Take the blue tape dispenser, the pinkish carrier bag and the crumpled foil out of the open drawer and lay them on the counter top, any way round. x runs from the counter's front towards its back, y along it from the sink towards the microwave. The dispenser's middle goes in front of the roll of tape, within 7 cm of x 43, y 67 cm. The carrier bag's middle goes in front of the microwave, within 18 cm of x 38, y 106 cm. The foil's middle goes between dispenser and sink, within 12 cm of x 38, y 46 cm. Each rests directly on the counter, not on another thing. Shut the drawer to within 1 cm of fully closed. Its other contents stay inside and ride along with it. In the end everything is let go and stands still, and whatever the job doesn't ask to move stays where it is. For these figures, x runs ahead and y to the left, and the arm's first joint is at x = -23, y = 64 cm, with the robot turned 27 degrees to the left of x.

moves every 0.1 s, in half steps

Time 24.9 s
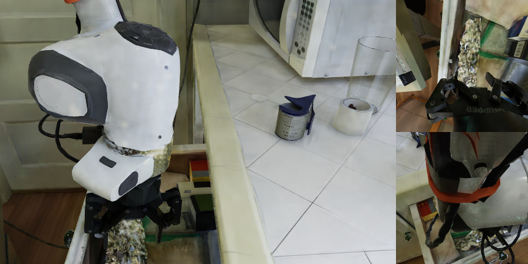C533 R473608336485599498596516524082e426445356

R502502504
R502502504
hold
hold
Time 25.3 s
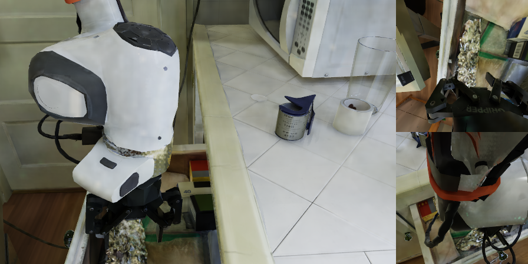C533 R473608336485599499596515525082e426445355

hold
hold
hold
hold
R500516498500500498500
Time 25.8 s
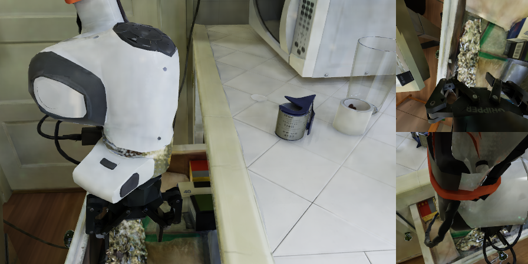C533 R473608336485599499596514525082e426445355

R502532498502498496500
R500546496
R498552496
R498552496
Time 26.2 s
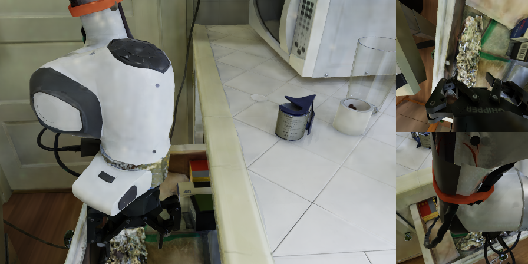C533 R473613336487599500596512526082e430448354

R502548498
R504532498
R504518498
R522506500500500496500
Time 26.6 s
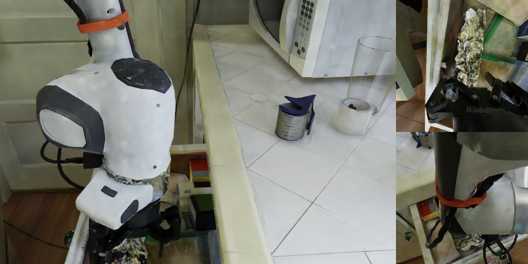C533 R473619336487599500596513526082e435452353

R540500501499500492500
R554498504499500490500
R562498503501500488500
R560500504501500488500
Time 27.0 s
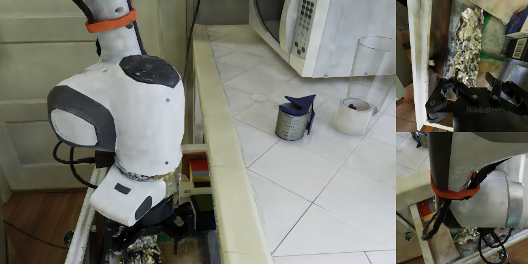C533 R480618337493600500596507526082e436453353

R554502502501500490500
R536504499500500494500
R520504499
R504486500
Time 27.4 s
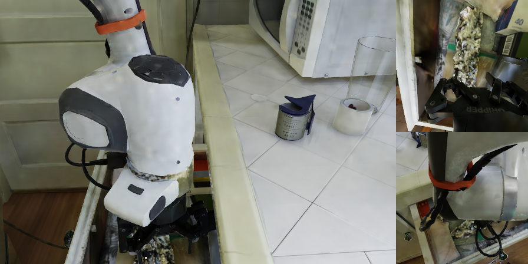C533 R486618337496600500596504526082e437454352

R492468501
R486456505
R479444512
R470444528500502504500
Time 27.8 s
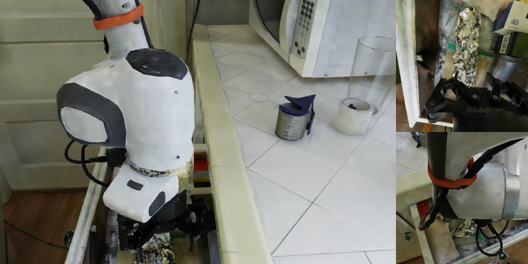C533 R486615336497600500596503526082e435453353

R463448543500504506500
R460456553500506506500
R462464555500508506500
R464472549500508506500
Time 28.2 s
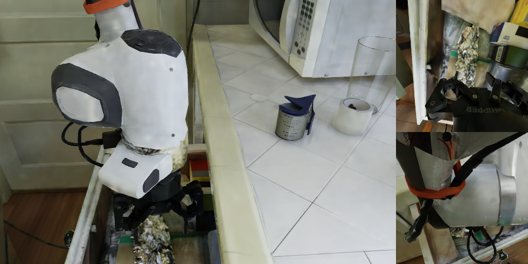C533 R484612343496600500596503526082e431449356

R467474541500508506500
R470476530500506506500
R472478526500506506500
R474478524498506506500
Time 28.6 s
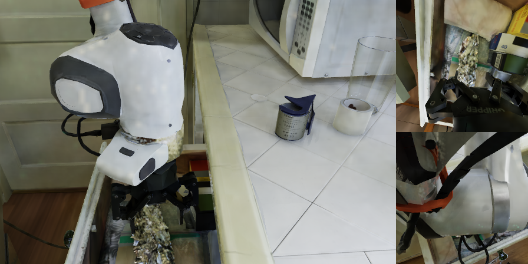C533 R482611347496600500597504525082e430448358

R476478524498508506500
R476478526498508506500
R476478524500506506500
R477480516500504504500
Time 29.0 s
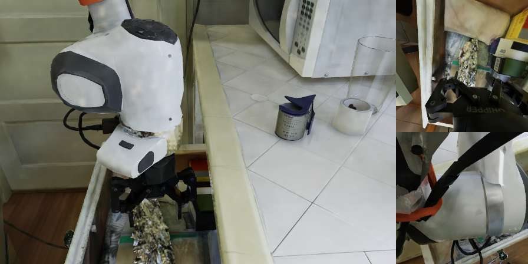C533 R481610350495600500597505524082e429448360

R479480510500504504500
R480482507500504504500
R482482507500504504500
R484482507500504504500
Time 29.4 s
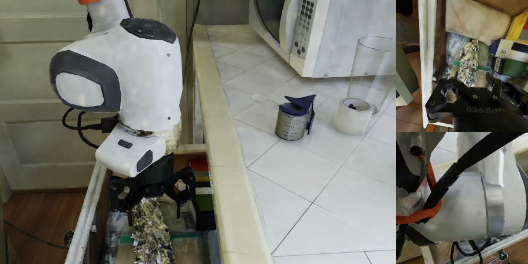C533 R480610350494600500597506524082e428447360

R484482507500504504500
R486482505
R490486503
R494492500
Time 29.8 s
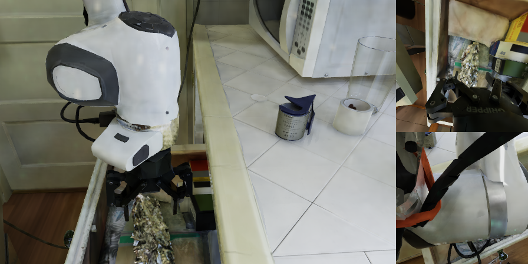C533 R479608351493600500597507522082e426446360

R496498498
hold
R502504498
R502504500
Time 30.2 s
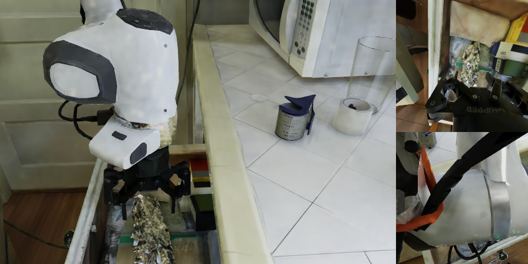C533 R478608351493600500597507522082e425445360

R504504500
R504504500
R504504500
R504504500
R504504500
R504504500
R504504500
R504504500
R504504500
R502504500
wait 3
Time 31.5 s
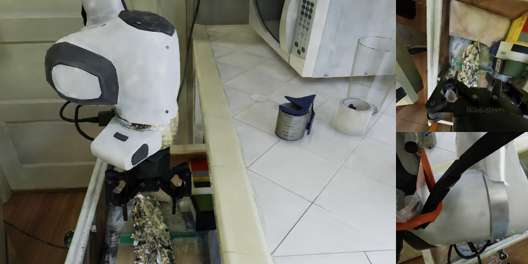C533 R478608351493600500597507522082e426445360

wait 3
R496508504500494500500
R492518507500486500500
R492528507500486500500
R496536504500488498500
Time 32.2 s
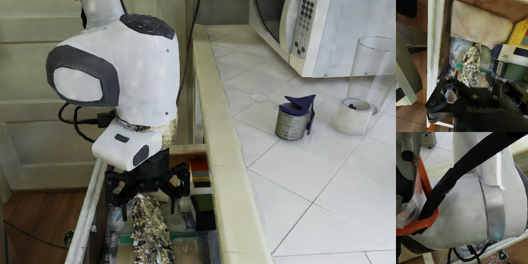C533 R477610352492600500596508525082e428447361

R500540498500492498500
R502540494502494498500
R505530492
R505528492
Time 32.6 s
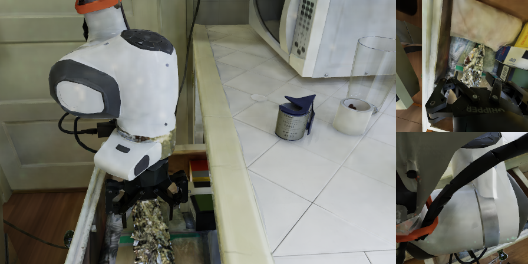C533 R476615352491600499596509527082e432450361

R508524493
R506524496
R506518498
R506518496
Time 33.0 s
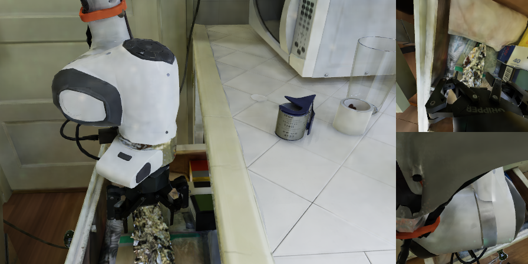C533 R477618352491600499596509528082e434452361

R506520496
R506520496
R504518496
R504512496
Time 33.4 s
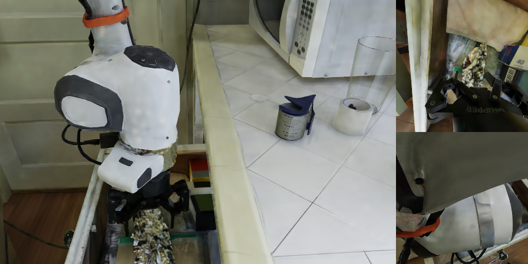C533 R477620352491600499596509528082e436454361

R504506496
R504502496
R504500496
R504500496
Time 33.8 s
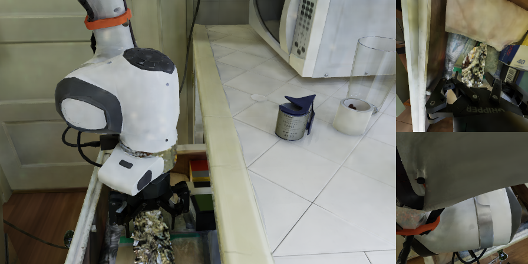C533 R477621352492600500596508528082e437454360

hold
hold
hold
hold
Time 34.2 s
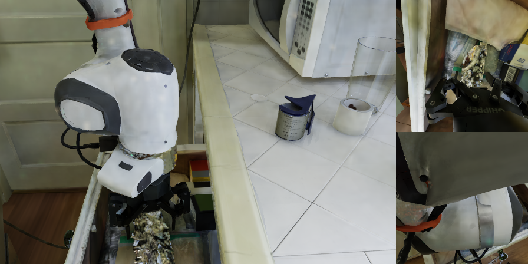C533 R477621352493600500596507528082e437454359

hold
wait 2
R498500500500500500460
R498500500500500500460
R498500500500500500460
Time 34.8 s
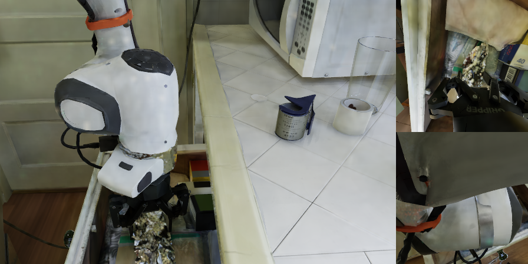C533 R477621352493600500596507529064e437454360

R498500500500500500460
R498500500500500500460
R498500500500500500460
R498500500500500500460
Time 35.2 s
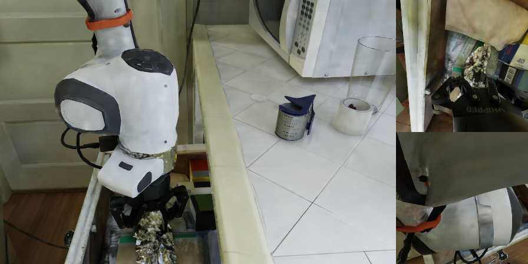C533 R477621352493600500596507529051e437454360

R498500500500500500460
R500480496
R500460494
R501422488
R501386484
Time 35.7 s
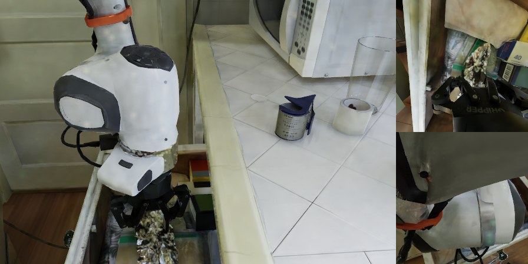C533 R479618350494600500596506528051e434452359

R497352482
R493332484
R485322485
R479322486
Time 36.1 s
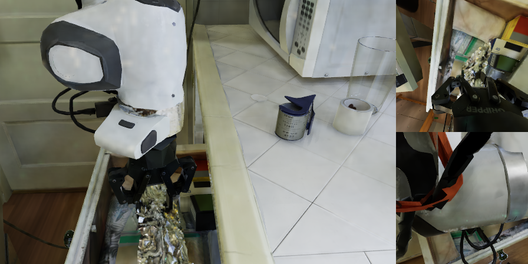C533 R481598347493600499595506531051e418441358

R478332478
R476342476500506502490
R483364481
R489382483
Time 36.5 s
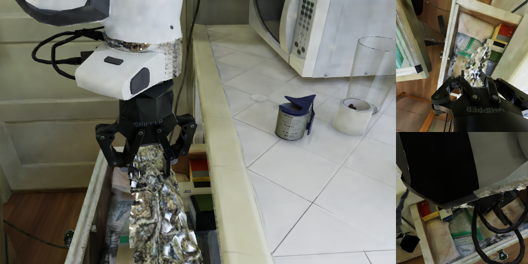C533 R481577344494600501595506531051e399433351

R503402480
R516416473496506502490
R534432467496506504490
R546444467494506504490
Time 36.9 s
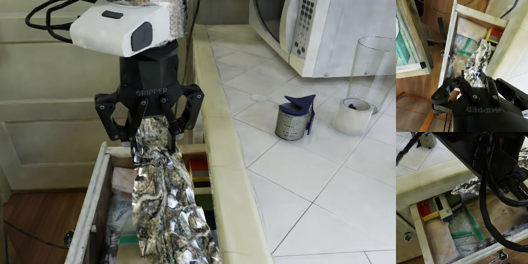C533 R485565342495600502595504530051e392431348

R560460465494504504490
R572472467494504506490
R584488466495502508490
R594500469497502508490
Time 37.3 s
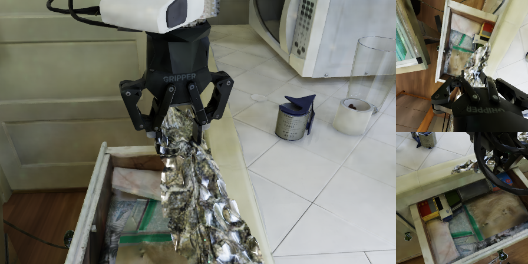C533 R495560339496600501596503529051e396432350

R590506471497502508490
R592508471497502508490
R594508471497500508490
R600504471499500508490
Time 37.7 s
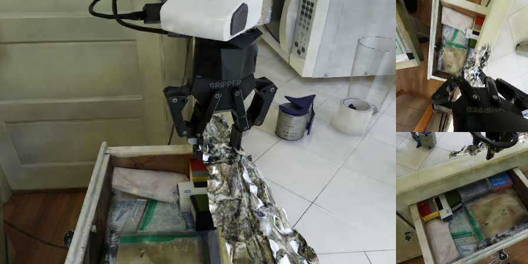C533 R508562337496600501596504529051e409436353

R574502474499500508490
R576502474499502508490
R578502474498502506490
R574500476498502506490
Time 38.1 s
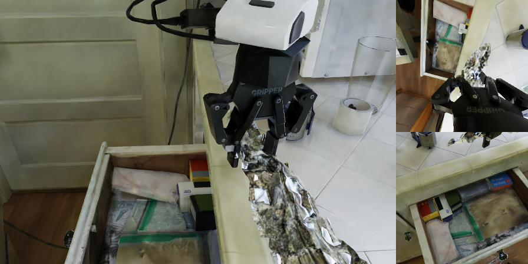C533 R519563335495600501596504529051e419441355

R571506479498500506490
R563512483498500506490
R549510486498500506490
R537516489498500506490
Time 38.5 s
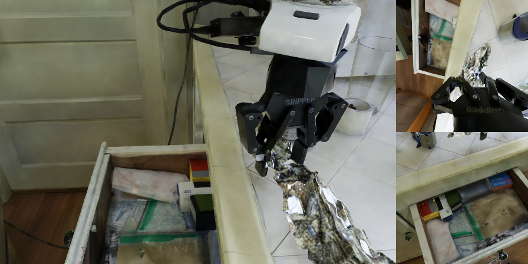C533 R528565333495600500596505529050e427445356

R527516490498500506490
R520516493
R516510493
R510508495
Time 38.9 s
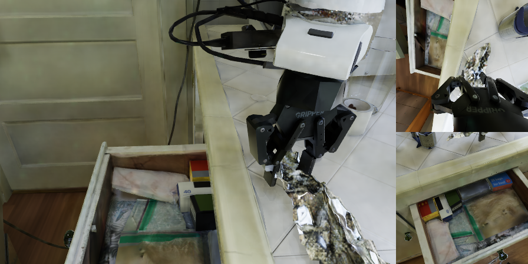C533 R531569332494600499595506529050e430448357

R508508495
R506508496
R506510496
R506508496
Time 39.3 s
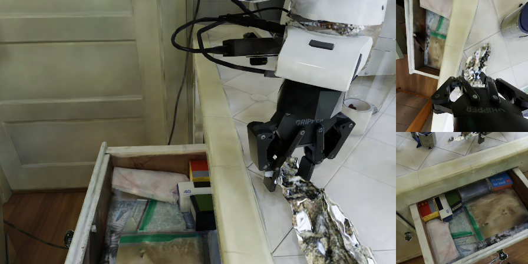C533 R531571332493600499595507529050e432450357

R508504495
R508500495
R508498495
R508498495
R506496496
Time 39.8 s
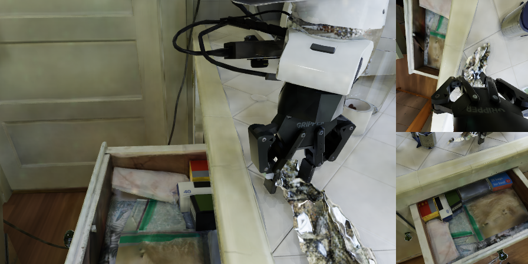C533 R531572332493600499595507529050e433450357

R506496496
R502496498
hold
hold
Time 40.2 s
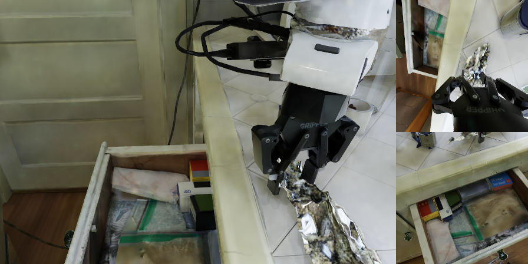C533 R532572331493600499596507529050e433451357

R496496500
R496498500
hold
hold
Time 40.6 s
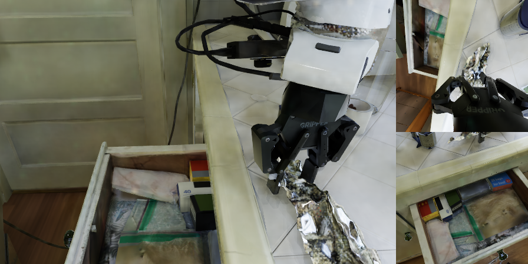C533 R532572331493600499595507529050e433451357

hold
hold
hold
R500498500500500500534
R500498500500500500534
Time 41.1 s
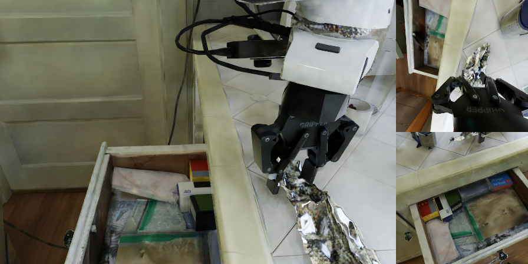C533 R532572331493600499595507529054e433451357

R500498500500500500534
R500500500500500500526
R500478500500500500518
R498458500500500500509
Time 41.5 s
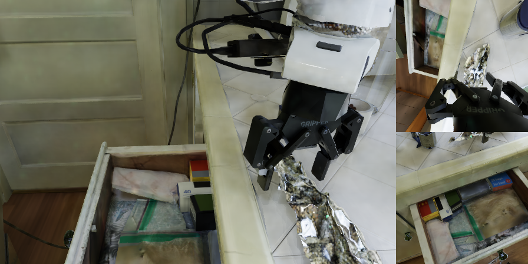C533 R532571331492600500595507529083e433451357

R498428500
R494402498
R486400501500498498500
R476406504500494498500
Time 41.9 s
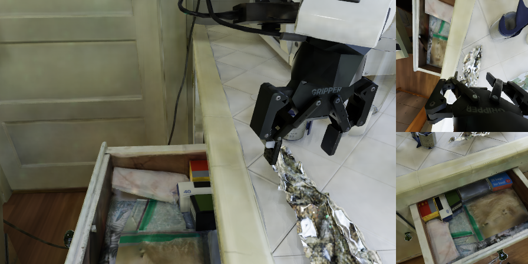C533 R533559332493600502595506529084e429447356

R465428509500488500500
R455446513500482500500
R438470523500476498500
R424484532502470498500
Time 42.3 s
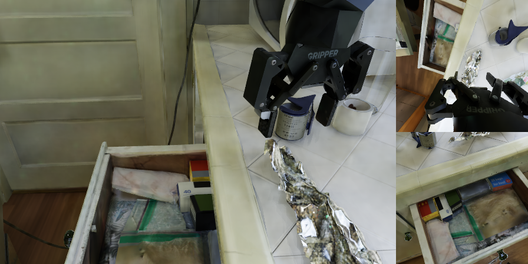C533 R529551334493600504593505537084e423443355

R409500543504462496500
R403508549506458494500
R417510540503464492500
R415512540505464492500
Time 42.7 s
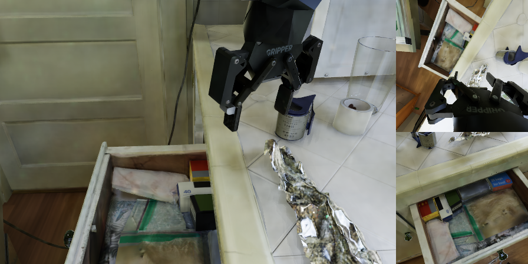C533 R518552341492599507584503554084e415438354

R413512541505460492500
R422512536505466492500
R419512538505464490500
R415514542507460489500
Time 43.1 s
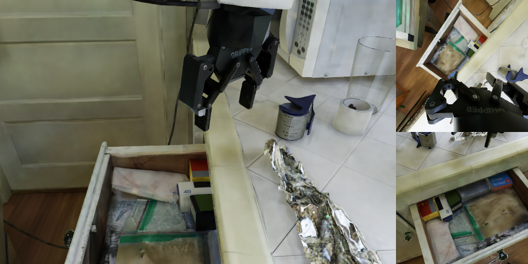C533 R508554346492599510573499568084e407435353

R423512538505464490500
R419514542507464489500
R415514544507460487500
R427512540507466489500
